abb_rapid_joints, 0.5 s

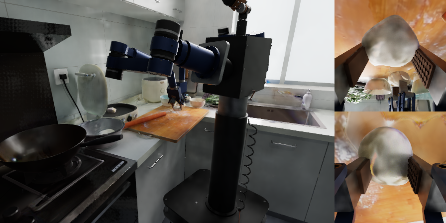R joints -4 59 -84 -86 -72 -115, 467 -209 65, 0 0 -100, 1 -100 0, 35. L joints 1 76 -79 94 -45 -14, 380 -67 90, 17 -44 -88, 93 36 0, 51. Camera -453 883 490, 66 -68 -32, -71 -70 0
T_ROB_R: MoveAbsJ [-3.8,58.9,-83.8,-86.2,-71.7,-114.9], vmax, fine, tool0;
T_ROB_R: g_MoveTo 35.3;
T_ROB_L: MoveAbsJ [0.6,76.0,-79.1,94.2,-45.1,-13.7], vmax, fine, tool0;
T_ROB_L: g_MoveTo 50.6;

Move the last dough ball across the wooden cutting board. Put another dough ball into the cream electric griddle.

T_ROB_R: MoveAbsJ [1.0,56.8,-85.4,-82.4,-74.9,-115.0], vmax, fine, tool0;
T_ROB_R: g_MoveTo 33.6;
T_ROB_L: MoveAbsJ [-5.1,69.4,-81.8,85.5,-47.7,-8.3], vmax, fine, tool0;
T_ROB_L: g_MoveTo 47.7;
